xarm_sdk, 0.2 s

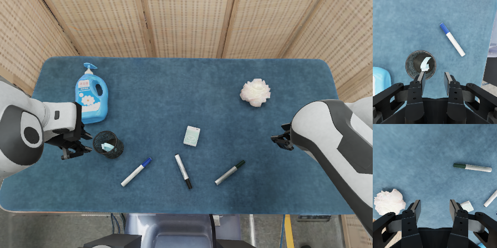R 427 -304 236, 22 25 -94, -74 68 1, 46. L 372 287 217, 3 -20 -98, -98 -20 1, 32. Camera 201 -21 832, 37 1 -93, 5 -100 1
right.set_servo_cartesian([427.5, -304.2, 236.5, 179.7, 19.3, -132.8])
right.set_gripper_position(462)
left.set_servo_cartesian([372.5, 286.9, 216.7, 179.5, -11.5, -78.4])
left.set_gripper_position(318)

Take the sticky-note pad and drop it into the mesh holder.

right.set_servo_cartesian([427.5, -304.2, 236.4, 179.7, 19.3, -132.8])
right.set_gripper_position(463)
left.set_servo_cartesian([354.8, 294.0, 231.1, 180.1, -5.6, -77.4])
left.set_gripper_position(315)
